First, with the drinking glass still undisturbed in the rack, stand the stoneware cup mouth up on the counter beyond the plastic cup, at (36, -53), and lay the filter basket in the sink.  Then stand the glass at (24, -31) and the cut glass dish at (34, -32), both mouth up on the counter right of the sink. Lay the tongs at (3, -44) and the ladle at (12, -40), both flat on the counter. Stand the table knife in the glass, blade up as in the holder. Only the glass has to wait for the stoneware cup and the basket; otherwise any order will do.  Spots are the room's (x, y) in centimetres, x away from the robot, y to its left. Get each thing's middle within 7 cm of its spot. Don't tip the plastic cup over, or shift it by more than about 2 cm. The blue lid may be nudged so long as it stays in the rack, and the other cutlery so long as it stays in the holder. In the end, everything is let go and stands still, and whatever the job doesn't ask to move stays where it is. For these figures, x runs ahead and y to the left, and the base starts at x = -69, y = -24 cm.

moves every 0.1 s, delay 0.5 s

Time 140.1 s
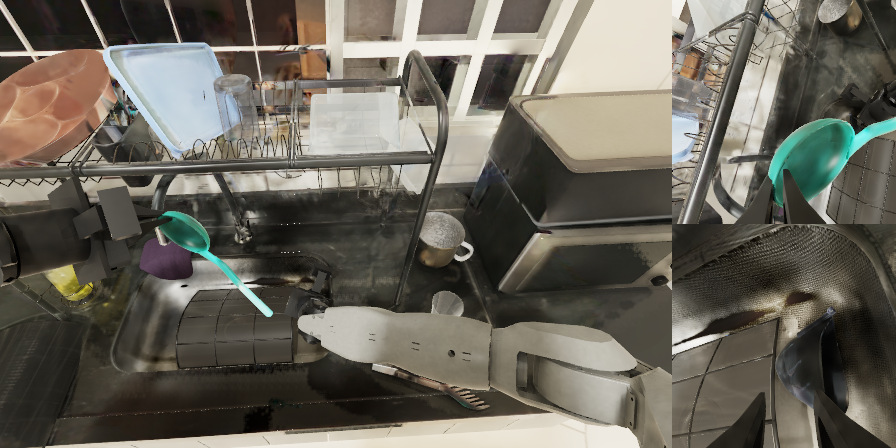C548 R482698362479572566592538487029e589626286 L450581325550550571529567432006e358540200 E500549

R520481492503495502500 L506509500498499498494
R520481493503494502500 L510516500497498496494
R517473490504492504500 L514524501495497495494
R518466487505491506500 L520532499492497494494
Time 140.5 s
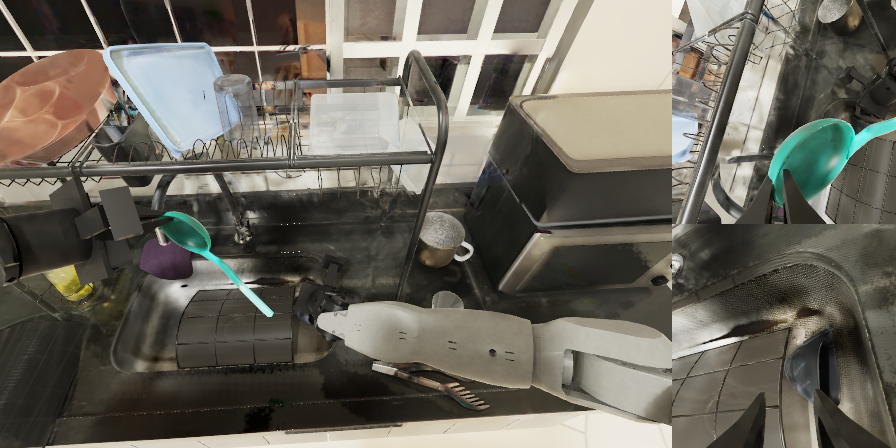C548 R487685360470567568590544497029e602622286 L450582326550550571530566431006e358541201 E500549

R520477496503495503500 L516521499495498495494
R521478496503495502500 L514521501496497495494
R519472493504494504500 L515526501494496494494
R519464488505492505500e533486481 L518531501493496494494
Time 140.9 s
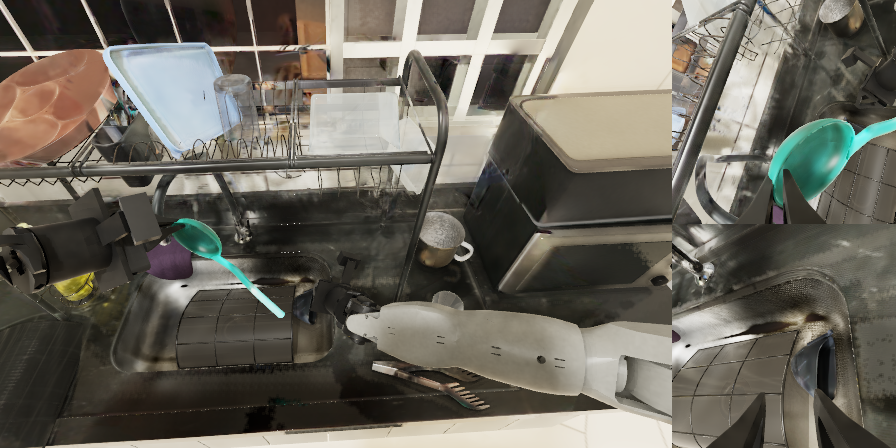C548 R494678357462563568588548505029e614619283 L452586327549550571535564431006e357543204 E500549

R520476495503496502500e524490484 L516523499495498495494
R522481495501498502500 L513522502495497495494
R520481486500497502500 L514526503494496495494
R521472483501497503500 L517531503494495494494
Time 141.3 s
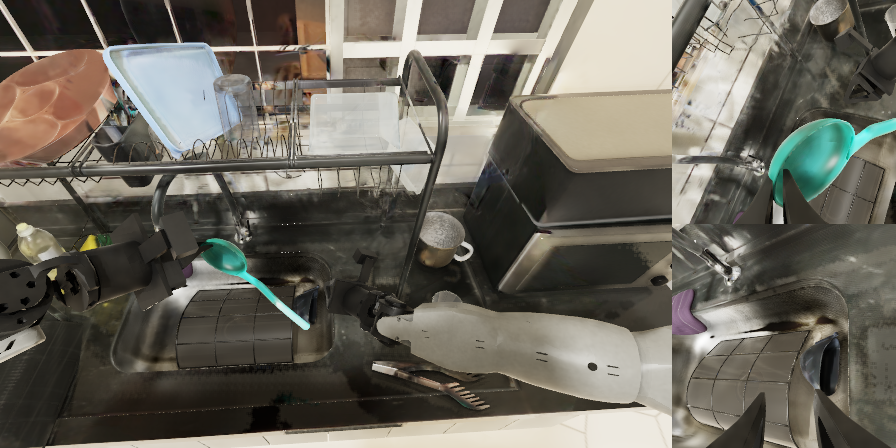C548 R500669353452557567584553516029e626614279 L458597327550552569542555428006e357549211 E500549

R520479492 L516524499495498495494
R521480494501499500500 L515522500495498495494
R520475490501499501500 L514525503495496494494
R522469487501499502500e524484479 L516531503494495494494
